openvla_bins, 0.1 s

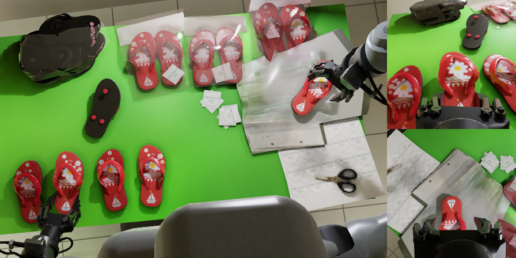R 326 -101 1219, -19 21 96, -77 -64 -1, 76. L -342 179 1286, 9 -60 80, 99 11 -2, 59. Camera 1339, 0 -16 -99

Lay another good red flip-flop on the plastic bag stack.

128 128 128 128 128 128 218 133 122 121 131 142 123 124
